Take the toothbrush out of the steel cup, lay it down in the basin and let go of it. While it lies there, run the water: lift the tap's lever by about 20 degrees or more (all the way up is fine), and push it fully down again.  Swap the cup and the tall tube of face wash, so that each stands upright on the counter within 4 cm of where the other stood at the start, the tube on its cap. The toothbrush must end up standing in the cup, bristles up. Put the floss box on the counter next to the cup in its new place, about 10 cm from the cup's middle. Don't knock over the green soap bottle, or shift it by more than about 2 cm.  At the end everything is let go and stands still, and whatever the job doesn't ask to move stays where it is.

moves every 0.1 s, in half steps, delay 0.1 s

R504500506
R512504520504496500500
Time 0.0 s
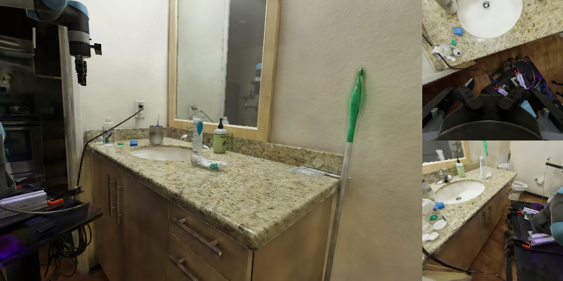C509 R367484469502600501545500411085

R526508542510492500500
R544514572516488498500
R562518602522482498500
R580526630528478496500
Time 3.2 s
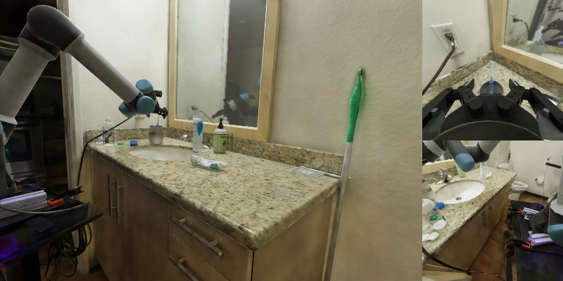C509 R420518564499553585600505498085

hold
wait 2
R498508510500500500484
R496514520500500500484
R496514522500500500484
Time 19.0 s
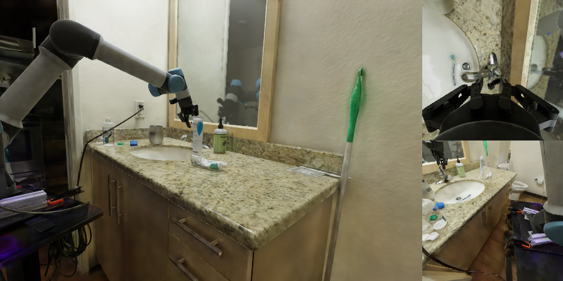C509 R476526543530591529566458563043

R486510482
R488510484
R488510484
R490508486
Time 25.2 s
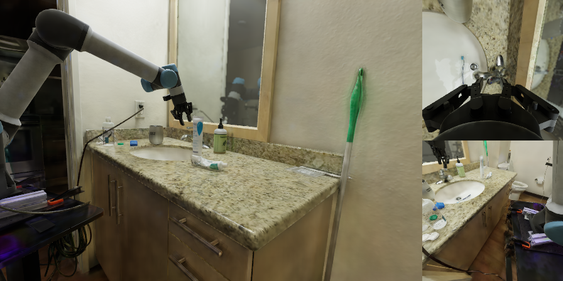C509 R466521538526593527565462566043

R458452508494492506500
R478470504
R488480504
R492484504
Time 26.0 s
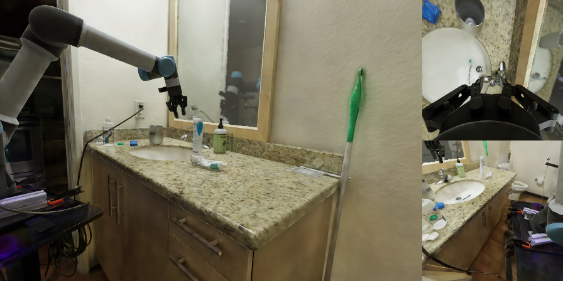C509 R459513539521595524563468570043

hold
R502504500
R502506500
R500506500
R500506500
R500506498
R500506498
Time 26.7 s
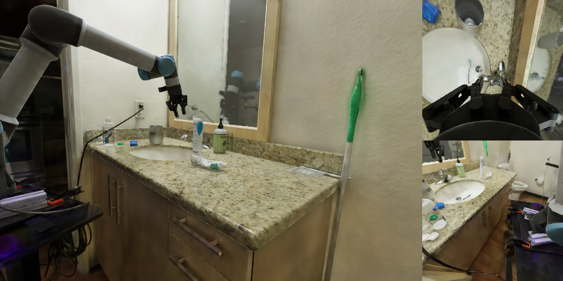C509 R460512539522594525563467570043

R500506498
R500504500
hold
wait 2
R484508522496496504500
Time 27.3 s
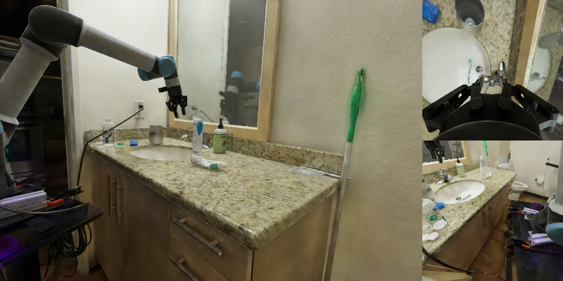C509 R459513539522595524563467570043

R440524576488488510500
R378546642478478520500
R313566691466470526500
R333556663470474522500
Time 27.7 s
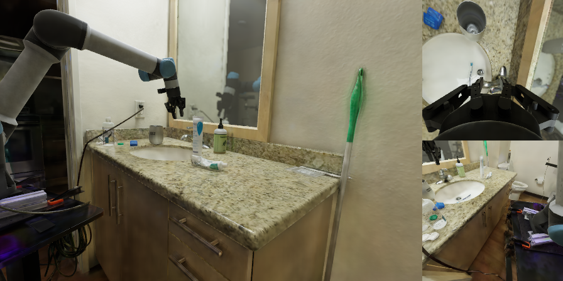C509 R453516547517596521562473574043

R313560659468472522500
R338550625472476516500
R380536588480482510500
R420522556488488506500
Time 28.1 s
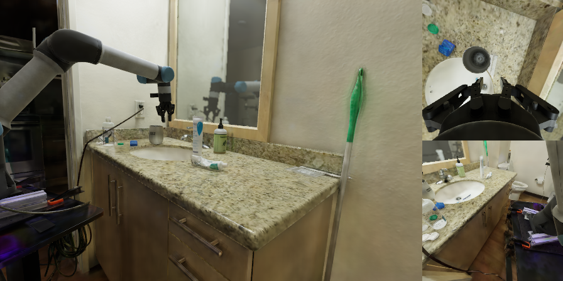C509 R433524566505599509555489583043

R454510532494494502500
R476502516
R488498508
R494496506
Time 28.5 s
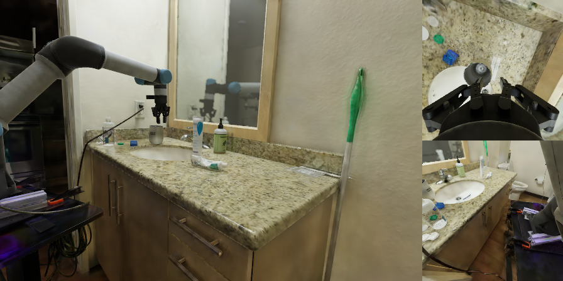C509 R425526571503600506552494585043

R498496504
hold
hold
hold
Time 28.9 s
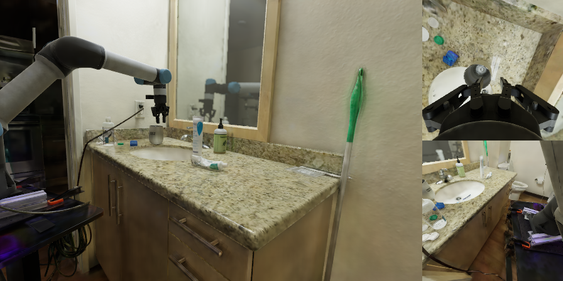C509 R425526572503600506552494585043

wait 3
R500512500
R498524500
R498530500
R496538500
R496542500
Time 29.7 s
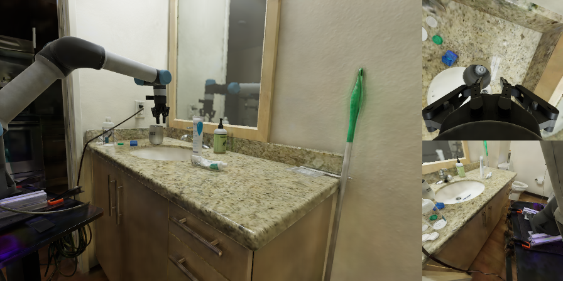C509 R425527572504600506552493585043

R496538500
R496540500
R496540500
R498532500
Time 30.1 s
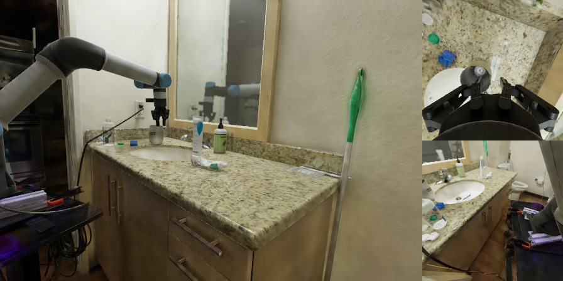C509 R424531572504600506552493585043

R498530500
R498528500
R498524500500500502460
R496522500500500502460
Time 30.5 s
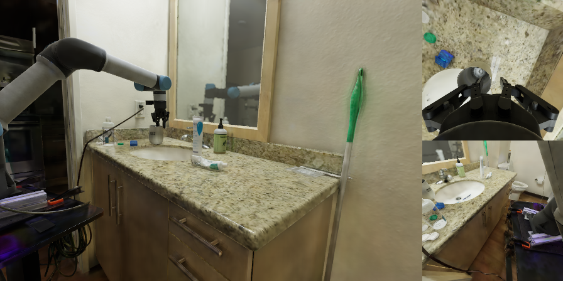C509 R425535572504600506552493585043

R496516500500500502460
R498512500
R498510500498500500464
R498508498498500500478
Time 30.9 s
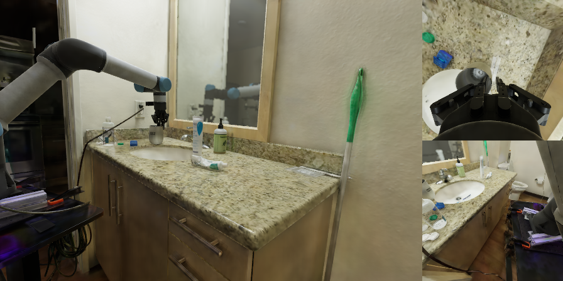C509 R424536572503600506552493585016

R498506498500500500491
R498506498500500500494
R498500498500500500494
R498494498498500500494
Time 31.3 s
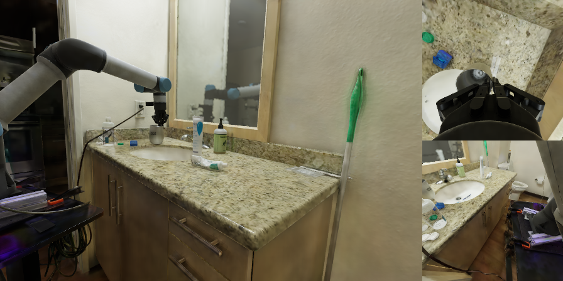C509 R424536572504600506552493585006

R498470498
R498446498
R498448500
R498456500
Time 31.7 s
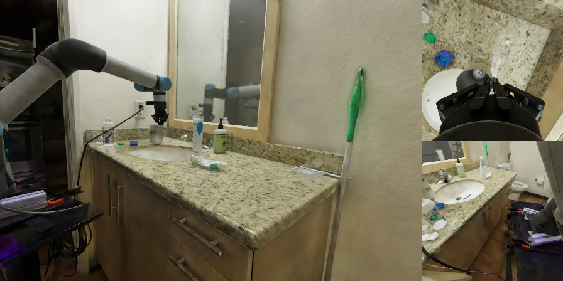C509 R424534572503600505552494585006

R498468500
R500476500
R500482500
R500484500
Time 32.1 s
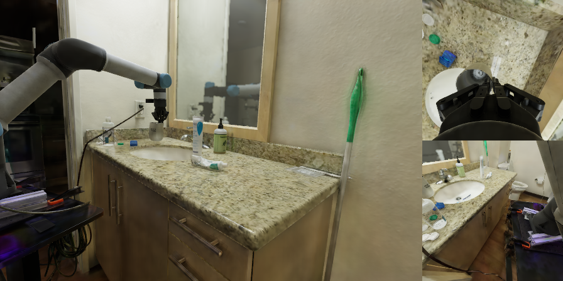C509 R424531572503600504552495585006

R500486500
R500490500
R500494500
hold
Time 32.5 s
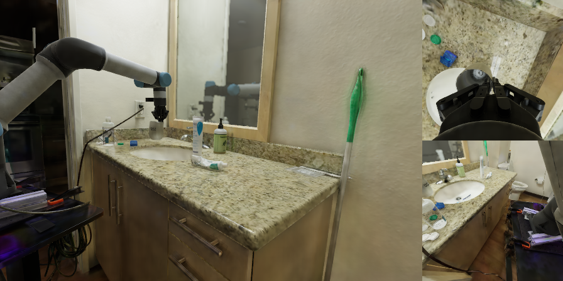C509 R424530572503600505552494585006

hold
hold
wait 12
R510502488
R538496456500502502494
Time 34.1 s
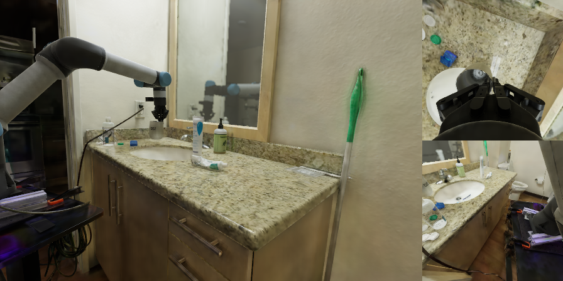C509 R424529572504600505552494585006

R580490404500506500494
R625480338502510500494
R659474269502514500494
R633476300502512500494
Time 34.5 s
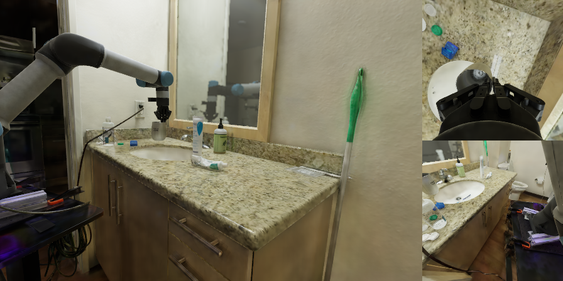C509 R432530562503600504553495585006

R637476252502516500494
R597480312502512500494
R599484258502514500494
R571486312502512500494
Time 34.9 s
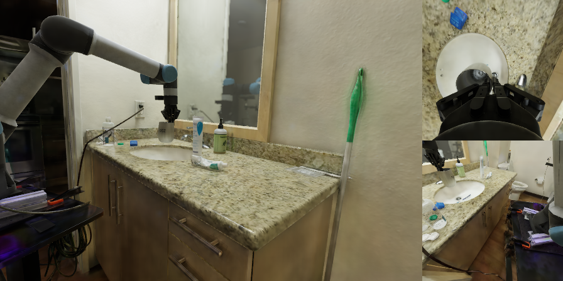C509 R448528536503600505558495581006

R571490254500514498494
R561498206500518498494
R545498256500514498494
R527506224502516498494
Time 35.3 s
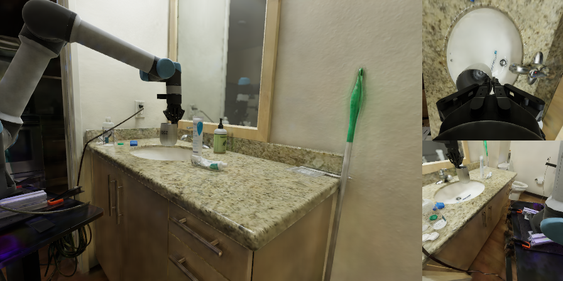C509 R457528508503600504562495578006

R511504298502512498494
R495512278502514498494
R477518270502516500494
R465524268500516500494
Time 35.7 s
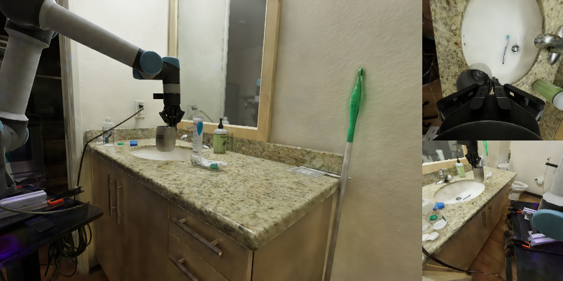C509 R459529479504600504567494574006

R457524290500514500494
R461520338500512498494
R470512392500508498494
R480506438
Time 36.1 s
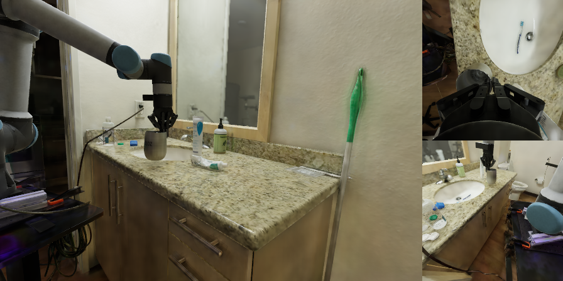C509 R455532454504600504571495570006

R490500468
R496496484
R500496492
R500494494
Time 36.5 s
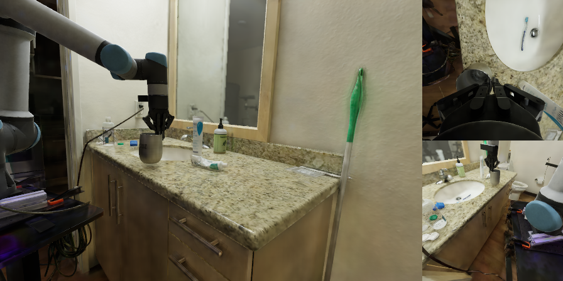C509 R453533449504600504572494569006

R502494496
R500496498
hold
hold
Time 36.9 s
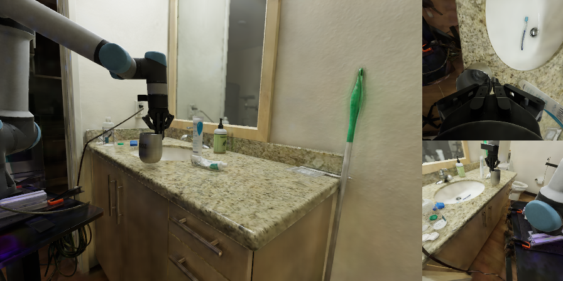C509 R453533448505600504572494569006

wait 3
R502506500
R504512498
R504518498
R504522498
R502522498
R502520498
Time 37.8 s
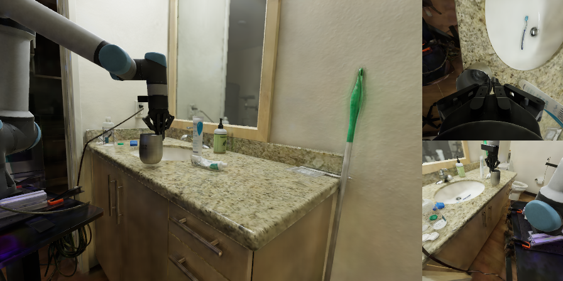C509 R454534448505600504572494569006

R500516498500500502523
R500512500500500502523
R500510500500500502523
R500506500500500500523
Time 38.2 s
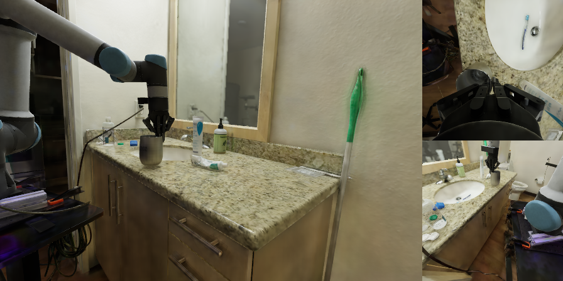C509 R454535448505600504572494569008

R500506500500500500519
R500506500500500500505
R500496500
R500488500
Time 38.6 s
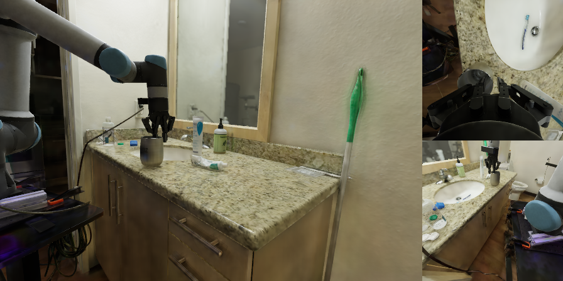C509 R454536448505600504572493569029

R502444500
R504400500
R536378514500500500506
R568370526500500500506
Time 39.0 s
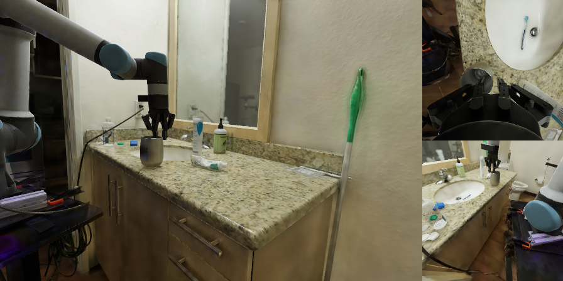C509 R454531448504600504572494569029

R596372538500500500512
R614376546500500500512
R624380552500500500514
R630382554500500500511
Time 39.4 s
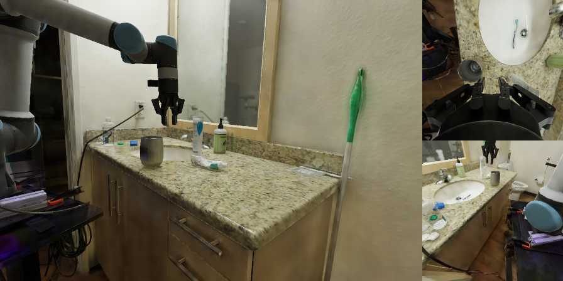C509 R464516452504600504572494569036

R600410542500500498508
R568438530500500498505
R538464518
R518480510
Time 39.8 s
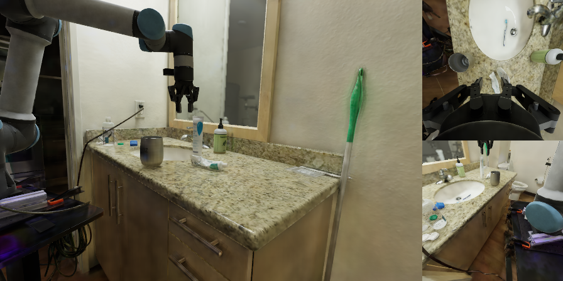C509 R477505457505600504572494569046

R508490506
R504494502
hold
hold
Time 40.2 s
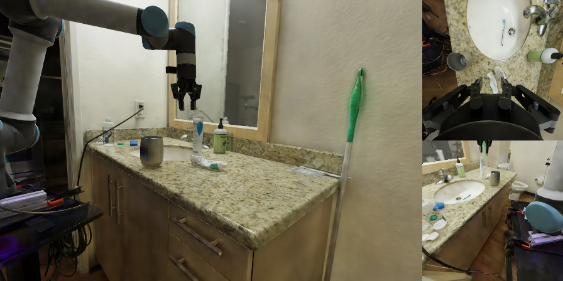C509 R479503458505600504572493569046

R496502498
R496502498
R496502498
hold
hold
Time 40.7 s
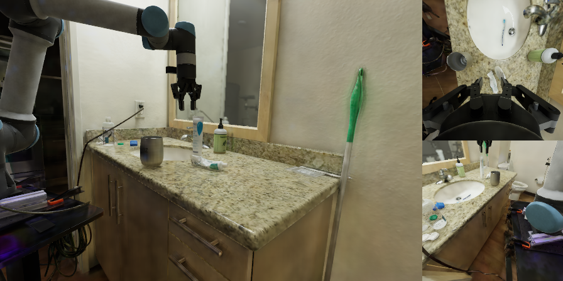C509 R478504458505600504572494569046

hold
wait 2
R516502506498492502500
R548508518494474506500
R576516530490456508500
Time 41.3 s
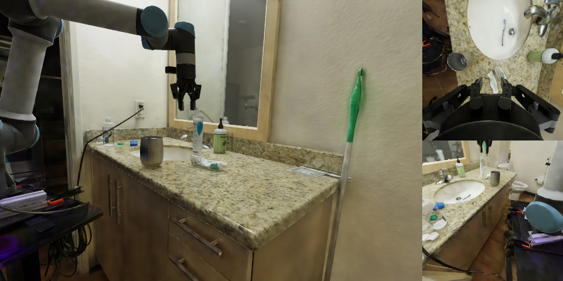C509 R479504458505600504572494570046

R584520534490452510500
R566518528492460508500
R544514520494472506500
R526510512498484504500
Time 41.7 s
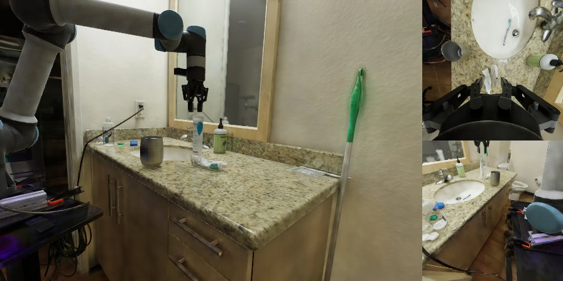C509 R487505461501600501559499581046

R514506506498492502500
R508504504
R504504504
R502502502
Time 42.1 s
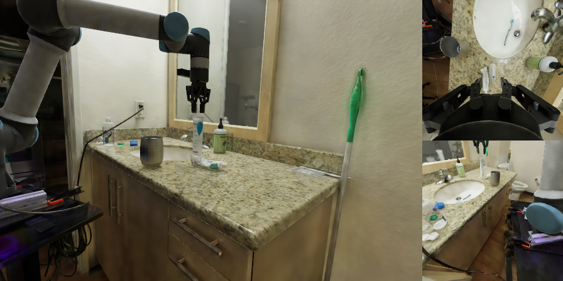C509 R489506462500600500555500584046

hold
hold
hold
hold
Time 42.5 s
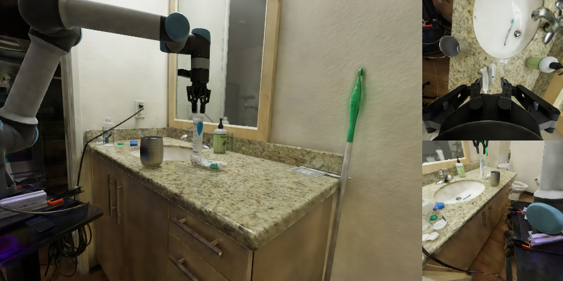C509 R489506462500600500554500584046

hold
R498512500500504500500
R496524500500508500500
R496530500500508500500
R496538500500508500500
R496542498500508500500
R496536498
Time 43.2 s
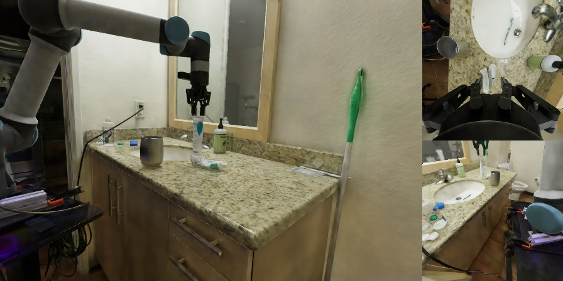C509 R489509462500600500557500582046

R498538498
R498538498
R498536500
R500534500
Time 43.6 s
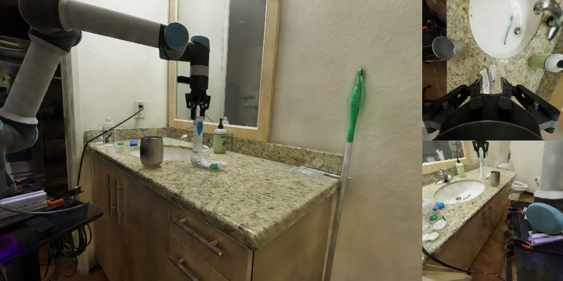C509 R489513462500600500558500581046

R500528500500500500460
R500524500500500500460
R498518500500500500460
R498514498
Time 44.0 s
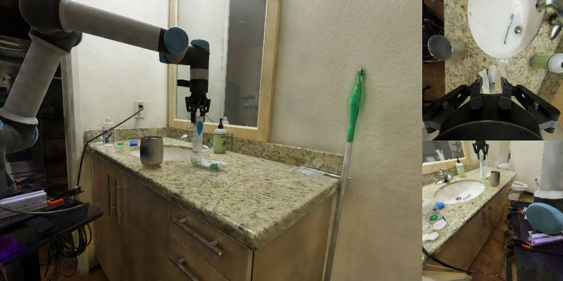C509 R489516462500600500559500581042

R498510498500500500462
R498506500500500500475
R498506500500500502482
R498506498500500502482
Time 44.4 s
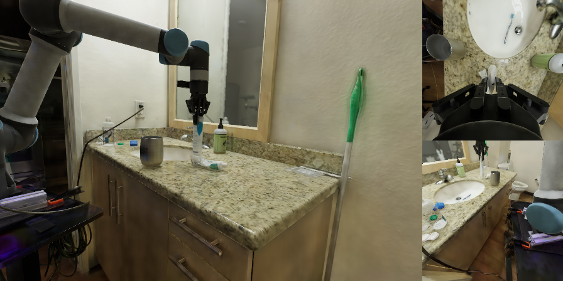C509 R489517462500600500559500581018

R498500498500500502482
R498494498
R486460506
R476426516500502500490
R452404534500504500490
R428390550500508500490
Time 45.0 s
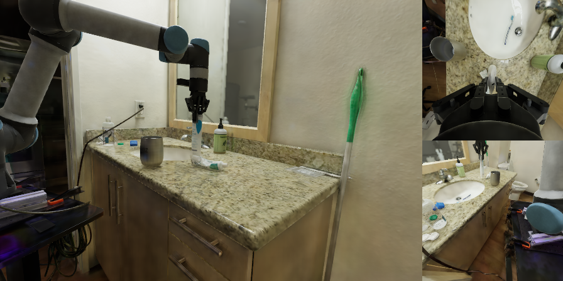C509 R488514463499600500559501581018

R410386562500510498490
R398386570502510498490
R418412554502508498490
R442438538
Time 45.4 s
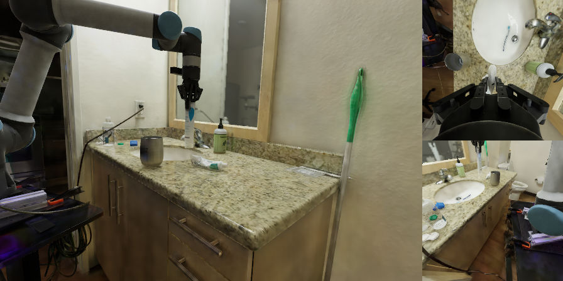C509 R478502469499600499562501579018

R466462522
R482478512
R492486504
R500494500
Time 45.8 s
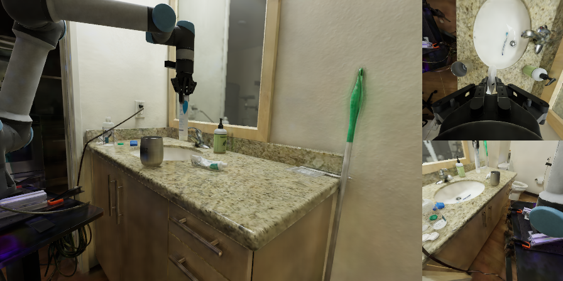C509 R472496473500600500563500578018

R504500498
R508504496
R508506496
R508506496
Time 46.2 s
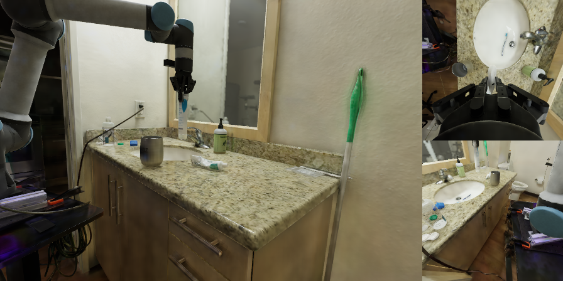C509 R472494474500600500563500578018

R506506496
R504506498
R502506498
R500504500
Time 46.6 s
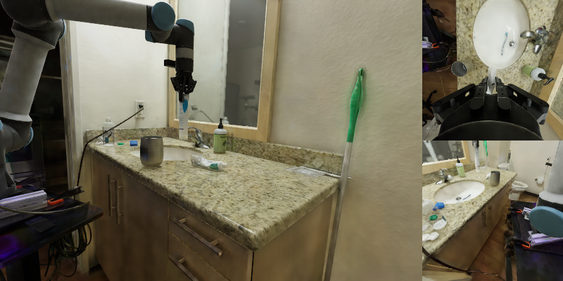C509 R472495473500600500563499578018

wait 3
R496504516
R486510560498502500490
R468518626498504500490
R439528702500506500490
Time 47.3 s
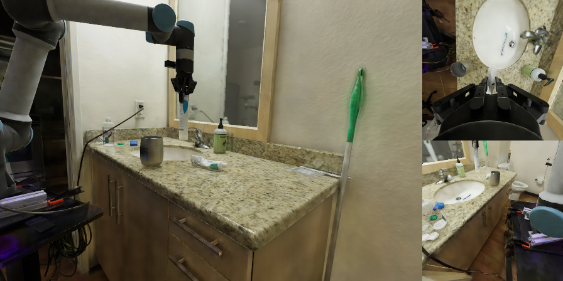C509 R472496475500600500563500577018

R403540772500510500490
R413532730500508500490
R379542768500510500490
R403530698500506500490
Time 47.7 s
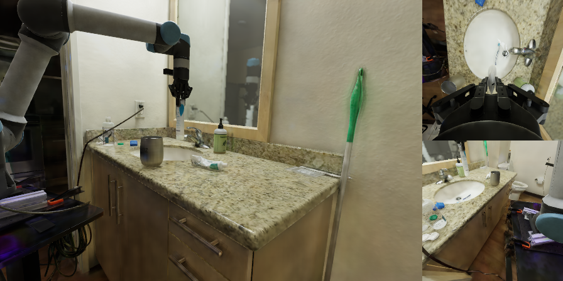C509 R464500501500600500566500575018

R363540736500508500490
R389532680500506500490
R347542715500508500490
R377532664500506500490
